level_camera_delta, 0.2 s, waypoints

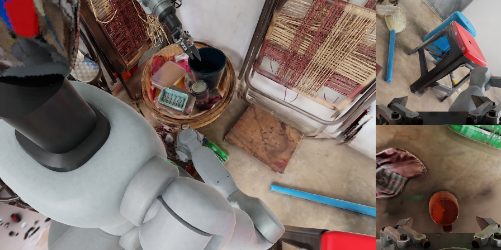R 8 1022 359, 2 100 3, 88 0 -48, 97. L 29 549 590, 56 44 -70, -31 -68 -67, 97. Camera 1122, 0 86 50, 100 0 0

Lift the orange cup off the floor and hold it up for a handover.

R501501500500500500500 L499502500
